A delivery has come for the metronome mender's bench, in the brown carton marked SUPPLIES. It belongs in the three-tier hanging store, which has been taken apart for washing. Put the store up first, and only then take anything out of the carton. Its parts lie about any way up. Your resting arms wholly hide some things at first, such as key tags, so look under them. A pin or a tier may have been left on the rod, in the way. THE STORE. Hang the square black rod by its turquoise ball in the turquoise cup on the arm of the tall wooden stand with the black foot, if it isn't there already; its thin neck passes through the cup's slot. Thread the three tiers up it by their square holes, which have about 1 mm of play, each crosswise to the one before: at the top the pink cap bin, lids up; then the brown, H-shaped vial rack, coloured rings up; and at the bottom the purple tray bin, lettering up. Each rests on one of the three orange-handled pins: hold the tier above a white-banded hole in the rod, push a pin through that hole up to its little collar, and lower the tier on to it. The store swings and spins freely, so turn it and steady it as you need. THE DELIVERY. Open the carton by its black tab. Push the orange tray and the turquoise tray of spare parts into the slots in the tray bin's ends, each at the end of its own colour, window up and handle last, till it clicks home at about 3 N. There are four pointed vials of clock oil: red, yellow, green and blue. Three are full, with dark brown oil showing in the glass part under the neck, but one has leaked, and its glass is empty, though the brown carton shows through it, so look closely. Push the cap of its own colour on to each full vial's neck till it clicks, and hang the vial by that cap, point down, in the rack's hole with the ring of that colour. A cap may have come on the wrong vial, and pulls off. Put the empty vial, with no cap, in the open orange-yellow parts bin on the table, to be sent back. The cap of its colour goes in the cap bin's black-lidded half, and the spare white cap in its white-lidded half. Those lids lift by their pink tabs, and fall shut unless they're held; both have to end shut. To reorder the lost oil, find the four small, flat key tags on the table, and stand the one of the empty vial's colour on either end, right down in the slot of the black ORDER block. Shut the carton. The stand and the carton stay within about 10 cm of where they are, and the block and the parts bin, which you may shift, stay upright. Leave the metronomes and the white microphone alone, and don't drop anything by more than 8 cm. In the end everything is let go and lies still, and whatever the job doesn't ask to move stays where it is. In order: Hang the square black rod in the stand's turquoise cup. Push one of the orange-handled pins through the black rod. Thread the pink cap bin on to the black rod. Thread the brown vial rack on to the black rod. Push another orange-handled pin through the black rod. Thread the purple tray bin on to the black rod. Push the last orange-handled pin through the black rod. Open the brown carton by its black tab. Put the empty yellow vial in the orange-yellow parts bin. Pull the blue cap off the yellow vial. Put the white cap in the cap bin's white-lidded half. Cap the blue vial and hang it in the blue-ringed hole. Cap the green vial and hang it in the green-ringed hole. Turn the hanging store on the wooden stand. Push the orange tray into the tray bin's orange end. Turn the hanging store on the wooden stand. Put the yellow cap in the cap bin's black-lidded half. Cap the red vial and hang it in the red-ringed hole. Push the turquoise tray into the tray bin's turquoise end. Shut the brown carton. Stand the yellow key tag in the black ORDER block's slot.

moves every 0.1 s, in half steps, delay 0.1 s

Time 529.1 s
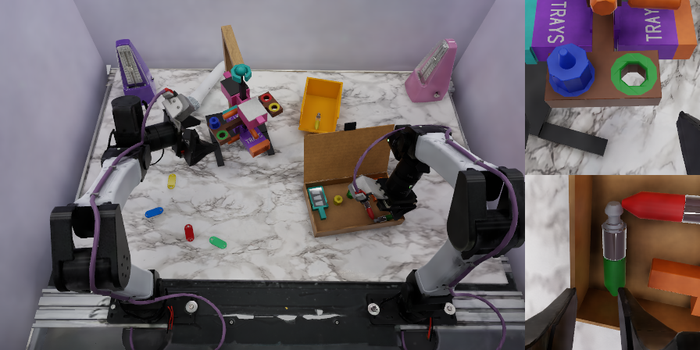C559 R589722355480594474475521595022 L473686392583524551553499415083

R500536504
R500542504
R500548504
R499552506
R499554506
R499554506
R499552506
R499554506
R499552506
R499554506
R499552506
R499552506
R499554506
R499546506
R499540506
R499534506
R499528506
R499528506
R499528506
R499528506
R499528506
R499528506
R499528506
R499528506
R499528506
R499530506504498502484
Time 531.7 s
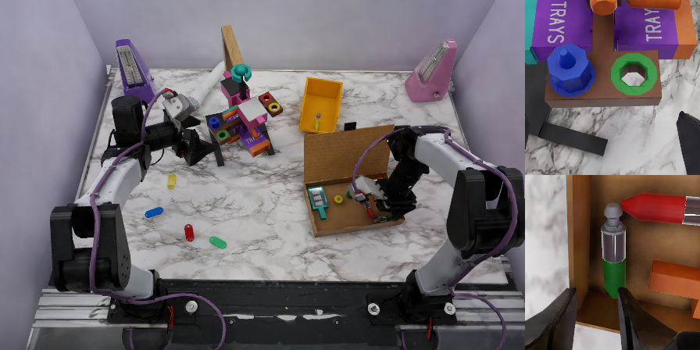C559 R589722354480594474476521595022 L473686392583524551553499415083

R499528506504498502484
R498528508505498503489
R498520504
R499512502
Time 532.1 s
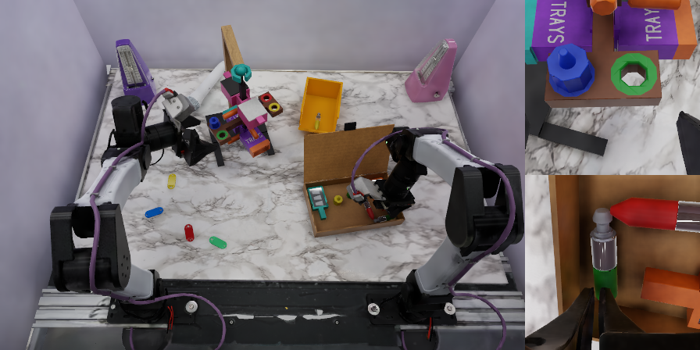C559 R589725355480595475476520595003 L473686392583524551553499415083

R499506502
R500506500
R498504499
R499504497
R499504497
R499504497
R499504497
R499504497
R499504497
R499504497502498501519
R499504497502498501519
